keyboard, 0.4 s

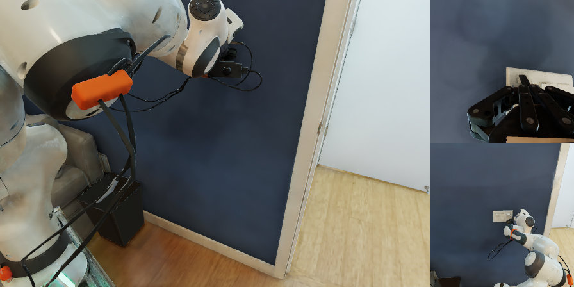R 10 266 913, 10 57 81, -99 0 12, 0. Camera 636, -1 55 83, 100 1 0

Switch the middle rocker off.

> a8 f6 s8
